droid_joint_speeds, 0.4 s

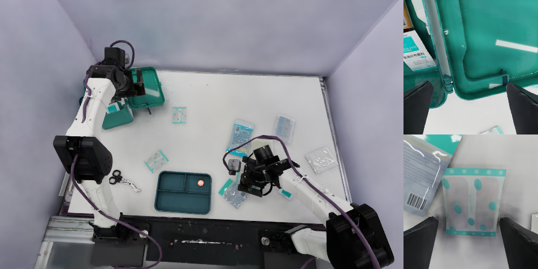R joints 23 87 42 -34 -18 -53, 216 -181 19, 4 36 -93, 98 -18 -3, 72. L joints 1 127 121 -56 -7 -11, 512 327 153, 47 14 -87, 24 -97 -2, 87. Camera 49 10 866, 39 2 -92, 5 -100 0

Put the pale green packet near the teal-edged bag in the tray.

[-0.01, 0.01, 0.01, -0.01, 0.00, 0.00, 0.38, -0.56, -0.16, -0.44, 0.40, -0.14, -0.13, 0.05]
